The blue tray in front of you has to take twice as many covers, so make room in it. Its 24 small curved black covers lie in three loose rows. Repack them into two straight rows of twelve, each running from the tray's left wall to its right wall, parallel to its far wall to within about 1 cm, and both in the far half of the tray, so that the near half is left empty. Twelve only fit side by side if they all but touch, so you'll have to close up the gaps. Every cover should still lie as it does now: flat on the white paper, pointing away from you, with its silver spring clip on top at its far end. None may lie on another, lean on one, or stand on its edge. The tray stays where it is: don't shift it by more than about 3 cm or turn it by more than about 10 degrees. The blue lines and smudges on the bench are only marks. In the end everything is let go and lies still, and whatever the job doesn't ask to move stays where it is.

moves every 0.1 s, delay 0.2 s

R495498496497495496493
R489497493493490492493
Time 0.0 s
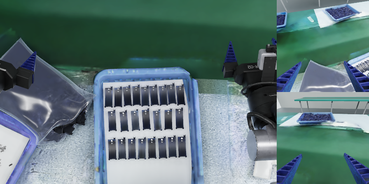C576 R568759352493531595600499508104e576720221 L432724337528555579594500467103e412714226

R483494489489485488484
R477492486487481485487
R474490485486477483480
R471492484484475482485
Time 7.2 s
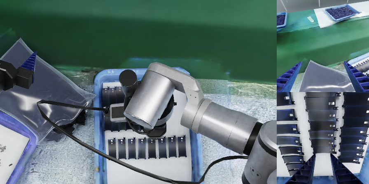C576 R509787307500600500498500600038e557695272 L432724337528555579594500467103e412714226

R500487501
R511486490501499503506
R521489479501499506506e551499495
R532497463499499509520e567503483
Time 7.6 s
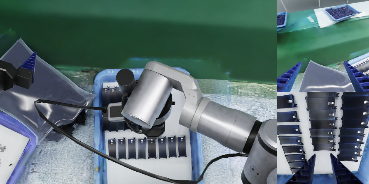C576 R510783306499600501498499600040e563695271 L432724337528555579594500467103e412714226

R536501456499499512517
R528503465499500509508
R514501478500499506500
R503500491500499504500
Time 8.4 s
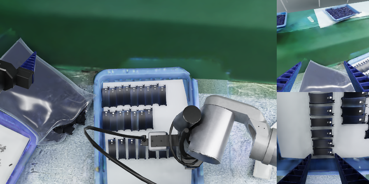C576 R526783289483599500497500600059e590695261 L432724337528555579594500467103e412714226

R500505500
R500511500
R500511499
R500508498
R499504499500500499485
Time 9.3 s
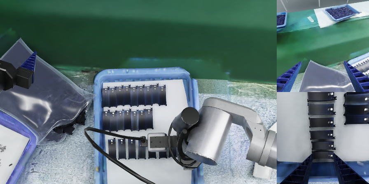C576 R525787289483599500498500600051e590697260 L432724337528555579594500467103e412714226

R500486500500500500494
R496486514500500500504
R494489527
R492494549
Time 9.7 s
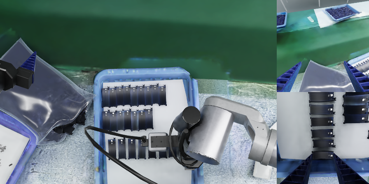C576 R525783292483599499497500600051e586695264 L432724337528555579594500467103e412714226

R490498563
R490499565
R492501558
R496502538
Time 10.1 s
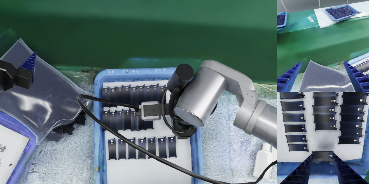C576 R521782313483599499496500600051e577692270 L432724337528555579594500467103e412714226

R499501522
R500501509
R498499504
R499499501
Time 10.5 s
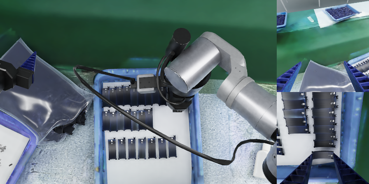C576 R520783323484599499498500600051e566690275 L432724337528555579594500467103e412714226

R498498501
R499498501
R499499501
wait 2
R499505501
R499510501
R499510499
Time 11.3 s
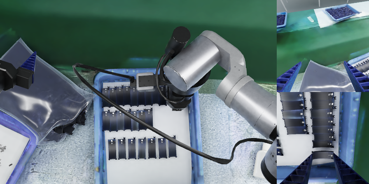C576 R519783324483599500498500600051e565690275 L432724337528555579594500467103e412714226

R501508498
R500506498
R499504498
R499503499500499500514
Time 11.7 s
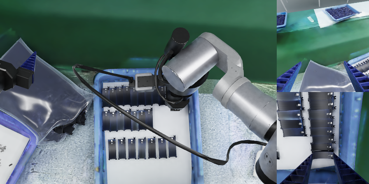C576 R518786324483599500498500600051e563691275 L432724337528555579594500467103e412714226

R500502499500500500505
R501495499
R501488498e509491505
R501488487e521493501
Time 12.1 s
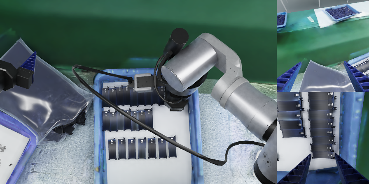C576 R518785324483599500498500600056e565691275 L432724337528555579594500467103e412714226

R501492476
R500498451
R501501435500498500500
R500504432499497500500
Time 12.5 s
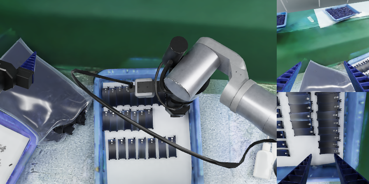C576 R519781315483599501500499600056e574690273 L432724337528555579594500467103e412714226

R499504439499497500500
R500504460
R500503476
R501502490
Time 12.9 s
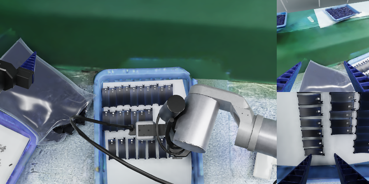C576 R519782291483599501497499600056e584693267 L432724337528555579594500467103e412714226

R501502495
R502501498
R502501498
R501501498
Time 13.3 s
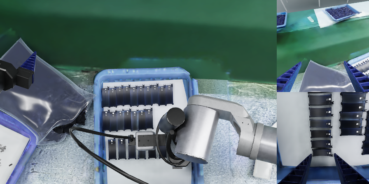C576 R519782290483599500497499600056e585694266 L432724337528555579594500467103e412714226

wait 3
R500506499
R501512499
R501512499
R501508500
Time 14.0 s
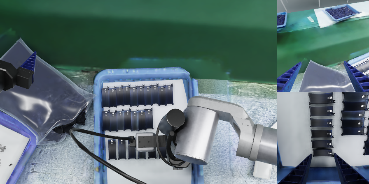C576 R519785289483599500497499600056e585695265 L432724337528555579594500467103e412714226

R500503501500500500488
R500501501500500500488
R499500501500500500493
R500500501500500500494
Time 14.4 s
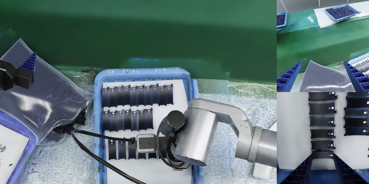C576 R519787289484599500497499600051e585695265 L432724337528555579594500467103e412714226

R500493501500500500494
R500487501500500500504
R501486515
R503489527
R507494550
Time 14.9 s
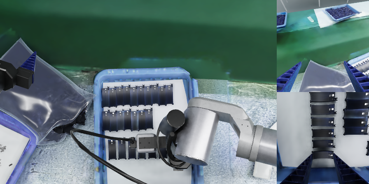C576 R519783290483599499496500600051e584694266 L432724337528555579594500467103e412714226

R507498565
R509499567
R509501560
R507501540
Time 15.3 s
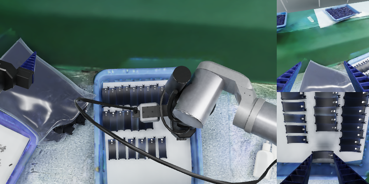C576 R522782315483599499495500600051e577690272 L432724337528555579594500467103e412714226

R505500523
R501500509
R499499505
R499499502
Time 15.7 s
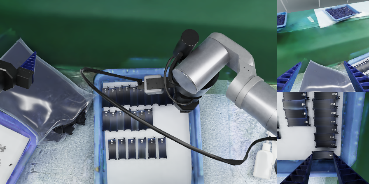C576 R524783323484599500497500600051e570688275 L432724337528555579594500467103e412714226

R499498502
R499498502
R499499502
R499499502
hold
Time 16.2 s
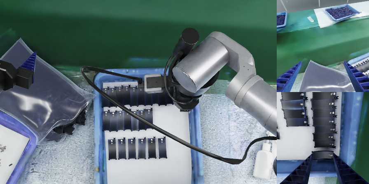C576 R524783323484599500497500600051e570688275 L432724337528555579594500467103e412714226

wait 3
R500505500500501500500
R500510500
R500511499
R501509498
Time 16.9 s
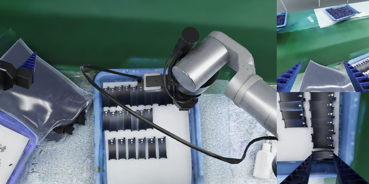C576 R523784324483599501498499600051e569689275 L432724337528555579594500467103e412714226

R500506499
R500504498
R500502498499500500514
R501502499500501500505
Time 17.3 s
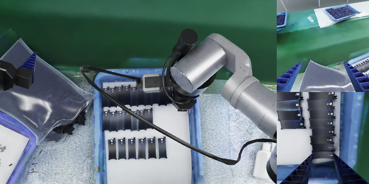C576 R523786324483599500498499600051e567690275 L432724337528555579594500467103e412714226

R501495499
R501488498
R497488486
R492491475500498500500e519496498
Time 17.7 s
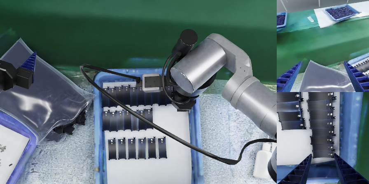C576 R523783323483599501499499600056e571689274 L432724337528555579594500467103e412714226

R486498450499496500500
R482500434499497500500
R480503431499496500500
R483504439499496500500
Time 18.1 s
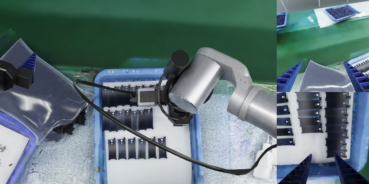C576 R517782303483599501498499600056e577690272 L432724337528555579594500467103e412714226

R490503459
R495503476e502510492
R500502491e501507494
R499501494
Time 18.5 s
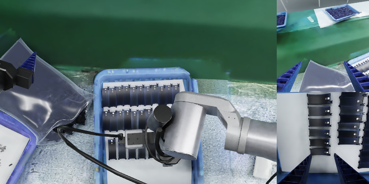C576 R513783290484599500495499600056e580693269 L432724337528555579594500467103e412714226

hold
hold
hold
hold
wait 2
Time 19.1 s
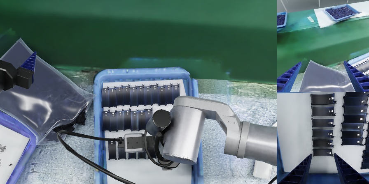C576 R513783289483599499495500600056e580694268 L432724337528555579594500467103e412714226

hold
R501506500
R501511500
R501511500
R501508500
R500504500500500500488
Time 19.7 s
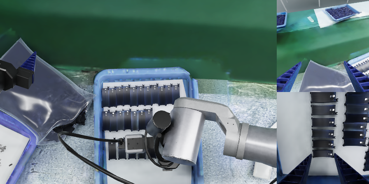C576 R513786288483599499495500600056e580695267 L432724337528555579594500467103e412714226

R500502500500500500488
R500501501500500500493
R500500501500500500494
R500494500500500500494
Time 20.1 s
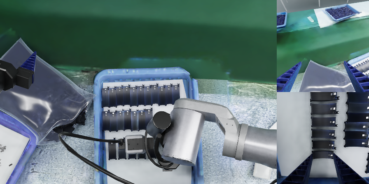C576 R513786288484599499495500600051e580695267 L432724337528555579594500467103e412714226

R500487500500500500504
R505486515
R511489528
R522494551
R528498566501502500500
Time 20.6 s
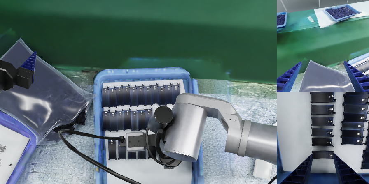C576 R516782295483599498493501600051e580692270 L432724337528555579594500467103e412714226

R531500568501504499500
R526501560501504499500
R517501540
R510501523
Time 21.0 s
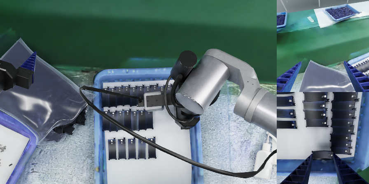C576 R526783318484599499495500600051e577688273 L432724337528555579594500467103e412714226

R503500509
R500498505
R500499502
R500499502
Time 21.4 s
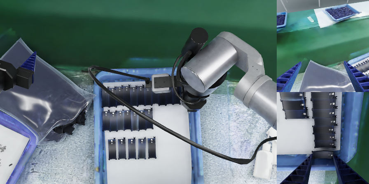C576 R528783323484599500497500600051e573688275 L432724337528555579594500467103e412714226

R499499502
R499499502
R499499502
hold
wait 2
